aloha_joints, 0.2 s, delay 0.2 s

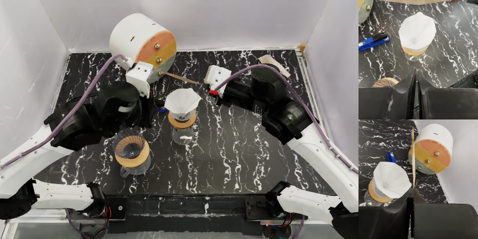R joints 38 59 68 -20 -20 -36, 251 -61 374, 52 83 -19, 76 -36 53, 0. L joints -62 64 86 -54 -26 -24, 189 77 357, 75 -46 -48, -46 -88 12, 0. Camera -210 -15 952, 52 4 -85, 1 -100 -4
[-1.079, 1.116, 1.494, -0.942, -0.454, -0.417, 0.00, 0.659, 1.033, 1.185, -0.348, -0.350, -0.630, 0.00]

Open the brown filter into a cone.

[-0.781, 1.209, 1.796, -1.146, -0.320, -0.224, 0.00, 0.970, 1.086, 1.049, -0.063, -0.155, -0.740, 0.00]
